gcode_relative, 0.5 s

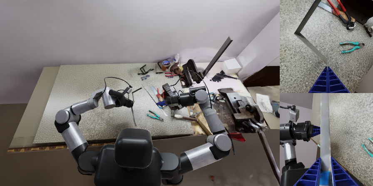R 384 -163 238, 8 89 -45, 21 -45 -87, 22. L 413 23 152, 29 -48 -82, -52 -81 29, 3. Camera 18 -48 1046, 48 2 -87, 5 -100 1

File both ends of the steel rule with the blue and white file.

T1 G91 G1 X-12.6 Y16.1 Z-10.2 A0.0 B0.0 C0.0 S0.0
T2 G91 G1 X-0.3 Y0.0 Z-1.1 A0.0 B0.0 C0.0 S0.0
